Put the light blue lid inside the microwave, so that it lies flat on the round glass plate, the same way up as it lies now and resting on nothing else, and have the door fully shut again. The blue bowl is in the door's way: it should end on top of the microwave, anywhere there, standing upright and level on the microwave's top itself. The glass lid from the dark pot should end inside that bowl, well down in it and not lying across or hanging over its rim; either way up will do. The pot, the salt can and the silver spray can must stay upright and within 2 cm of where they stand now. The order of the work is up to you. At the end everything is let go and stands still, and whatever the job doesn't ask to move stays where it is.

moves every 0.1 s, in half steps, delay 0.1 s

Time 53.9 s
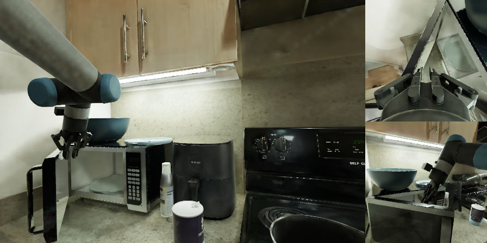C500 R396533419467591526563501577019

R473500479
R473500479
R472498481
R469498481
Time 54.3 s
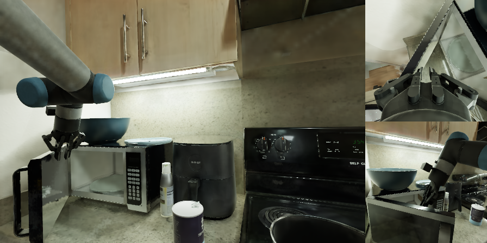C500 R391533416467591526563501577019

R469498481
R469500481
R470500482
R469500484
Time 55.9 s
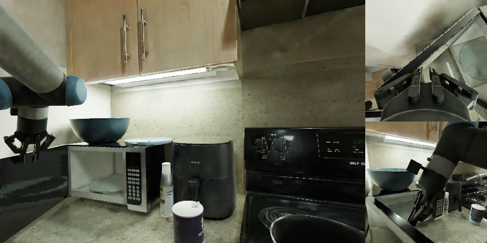C500 R369532407467590527563500577019

R467500495
R471498496
R476498497
R513468506
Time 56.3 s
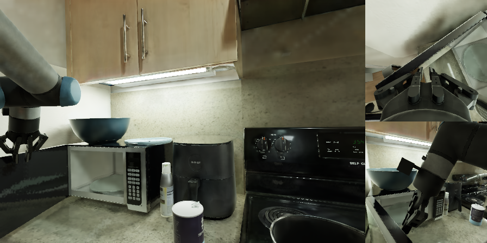C500 R363532406467591526563501578019

R549438514
R549444514
R522474506
hold
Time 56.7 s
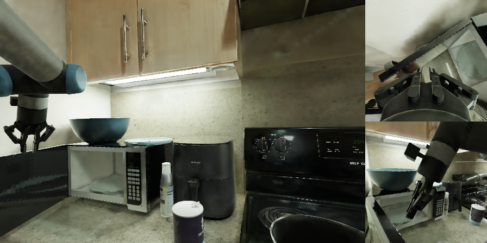C500 R370525408467591526563501578019

hold
R505498504501500498500
R519498514505496497500
R540498530512492495500
R567498545518488494500
R589498556523486491500
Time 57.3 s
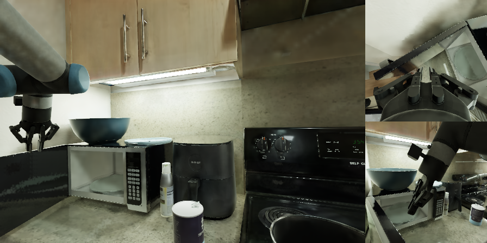C500 R375524413468589531560494580019

R609498563527482487500
R626498565531480482500
R642498562531478479500
R654496557532478475500
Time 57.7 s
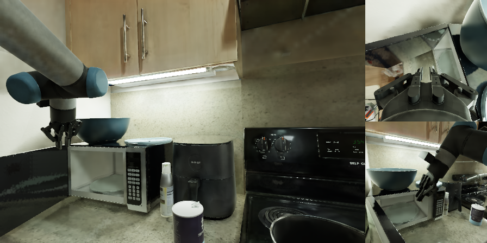C500 R397522424472585544548473583019

R664496552533478471500
R669496543533478468500
R668496532530480465500
R665494521527482463500
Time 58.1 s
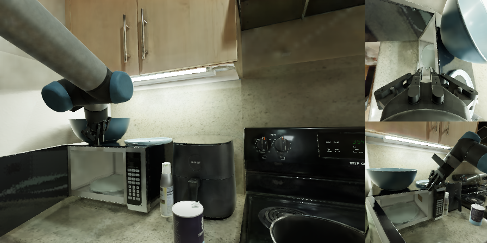C500 R427520433481579558529448580019

R655494510524484463500
R643494503520484465500
R625496497515488468500
R603498494512490471500
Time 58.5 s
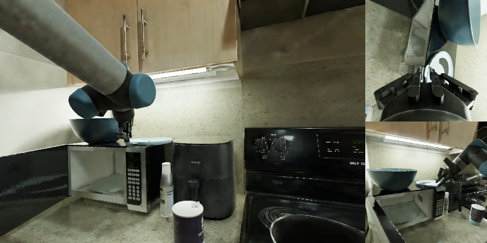C500 R453518434493573568507433573019

R576500495508494478500
R548502494505496488500
R521504497
R507506498
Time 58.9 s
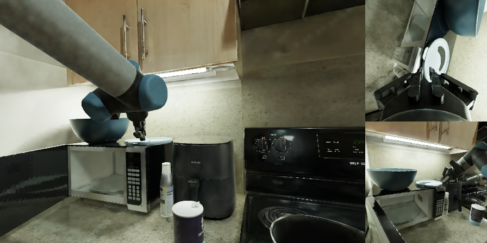C500 R464517433498571571498429571019

R500506500
R501506498
R501506498
hold
hold
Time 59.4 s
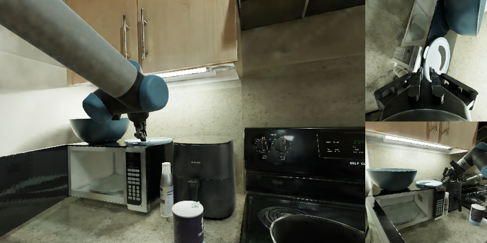C500 R464518433498571571498429571019

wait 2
R499502502
R500502503
R499504504
R499504504
R500502506
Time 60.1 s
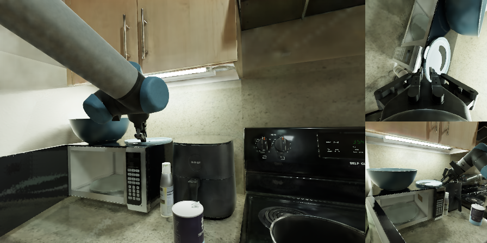C500 R464519433498571571499429571019

R500502506
R499502504
R498502506
R498500506
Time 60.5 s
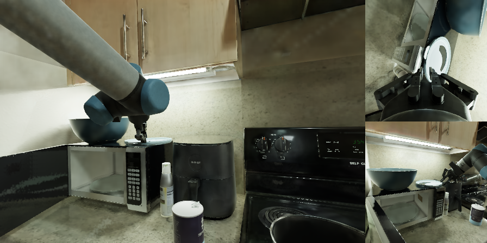C500 R464520434498571571499429571019

R499502507
R499500504
R500500506
R498500506
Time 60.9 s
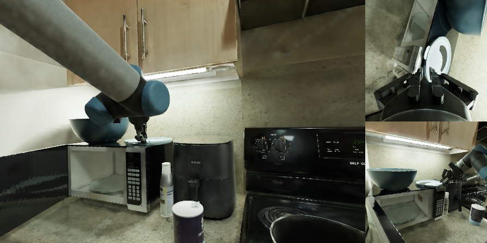C500 R464520435497571570499429571019

R499500507
R498500506
R500500506
R498500506
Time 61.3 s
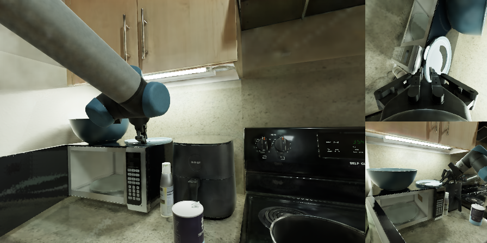C500 R464521436497571571499429571019

R498502506
R498500506
R500500506
R500500506
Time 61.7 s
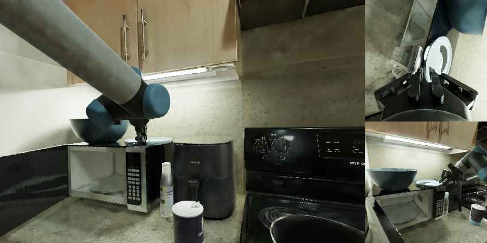C500 R463522436497571570499429571019

R499500507
R499500507
R499500507
R498500506
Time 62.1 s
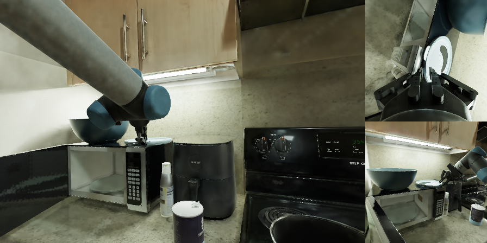C500 R464523437497571570499430571019

R498500506
R498500506
R500500506
R499500507
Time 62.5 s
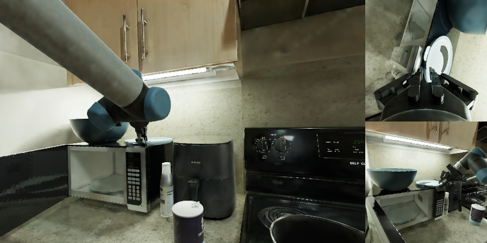C500 R463523438497571571499429571019

R500500500
R500500500
hold
hold
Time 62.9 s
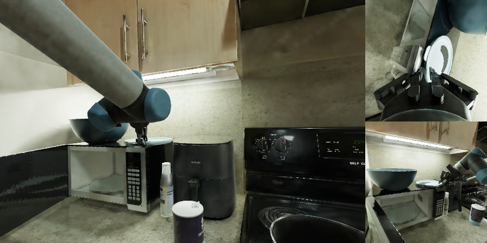C500 R463524438498571571499429571019

hold
hold
R500498500500500500481
R500498500500500500481
R500498500500500500482
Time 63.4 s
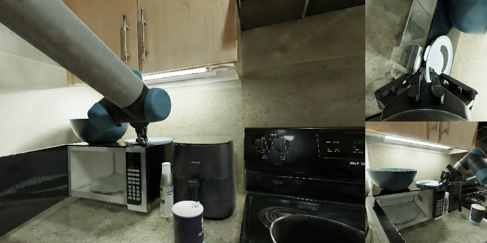C500 R463524438498571571499429571006

R500498500500500500494
R500498500500500500494
R500498500500500500494
hold
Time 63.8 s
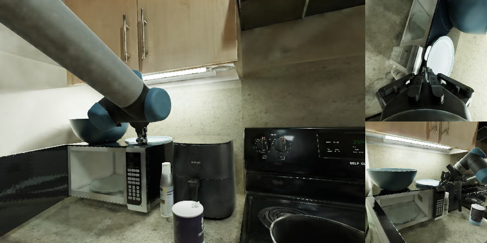C500 R463523438497571570499430571006

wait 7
R499482480
R493446435504500498494
R484418393507500498494
R482430399507500498494
